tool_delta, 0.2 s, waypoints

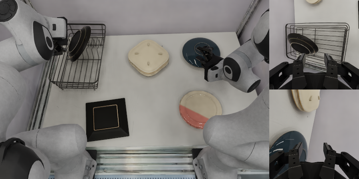R 299 849 674, -46 36 81, -17 -93 32, 48. L -320 637 576, 7 89 44, 1 44 -90, 42. Camera 973, -3 87 48, 100 4 0

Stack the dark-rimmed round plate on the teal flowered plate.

R566533544499520495501 L500500500500500500499
